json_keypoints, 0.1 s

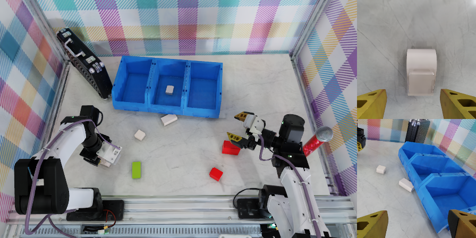R 229 -185 209, 53 82 -20, 84 -47 28, 59. L 200 302 50, 1 -2 -100, -92 40 -1, 52. Camera -165 -12 950, 50 1 -87, -1 -100 -2
{"right": {"points": [165.8, -283.6, 233.1, 196.3, -166.3, 197.3, 262.5, -203.4, 219.8]}, "left": {"points": [199.0, 303.8, 169.6, 166.8, 316.1, 49.1, 233.2, 287.4, 50.1]}}

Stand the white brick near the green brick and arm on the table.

{"right": {"points": [165.7, -283.6, 232.8, 196.2, -166.3, 197.1, 262.4, -203.4, 219.4]}, "left": {"points": [190.8, 305.0, 168.7, 158.6, 320.7, 48.5, 225.4, 290.9, 48.9]}}
